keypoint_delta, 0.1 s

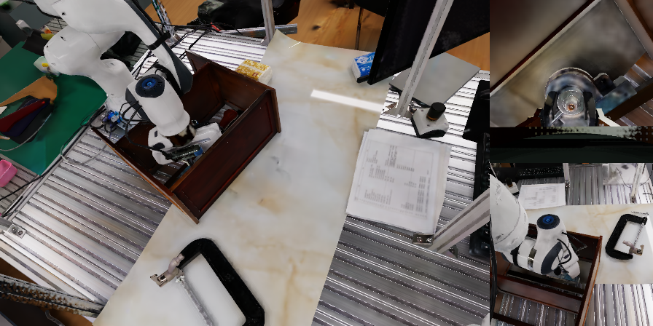R -280 738 468, 7 100 -7, -98 5 -19, 35. Camera 795, -16 84 53, 98 19 0

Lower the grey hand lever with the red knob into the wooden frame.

R499513504465502497534499511
